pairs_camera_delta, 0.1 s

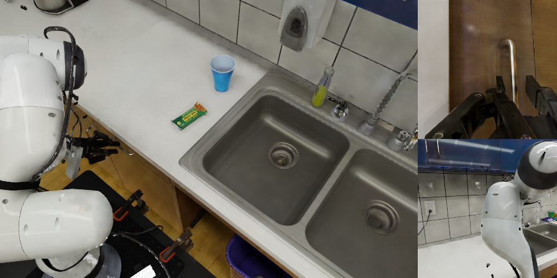R -347 32 1214, 82 1 58, -34 81 47, 31. Camera 1098, 0 -56 -83

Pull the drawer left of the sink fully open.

position x=+7 y=-3 z=+11 rotation rx=-0.8 ry=-0.6 rz=-0.3 grip=+1
